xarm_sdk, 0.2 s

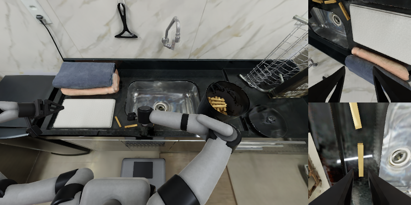R 378 -74 46, -1 0 -100, 100 -3 -1, 26. L 377 341 236, 43 -46 -78, 0 86 -51, 49. Base. Camera 132 -109 749, 48 0 -87, 1 -100 0
right.set_servo_cartesian([378.3, -73.5, 46.4, -179.4, 0.0, 88.5])
right.set_gripper_position(243)
left.set_servo_cartesian([377.0, 340.9, 235.5, -146.9, 21.5, -166.3])
left.set_gripper_position(461)
base.move(0.0, 0.0, 0.0)

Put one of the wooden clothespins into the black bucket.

right.set_servo_cartesian([375.0, -70.6, 37.5, -179.1, -0.1, 88.8])
right.set_gripper_position(250)
left.set_servo_cartesian([376.8, 340.8, 235.5, -146.9, 21.5, -166.3])
left.set_gripper_position(468)
base.move(-0.3, -0.1, 0.0)
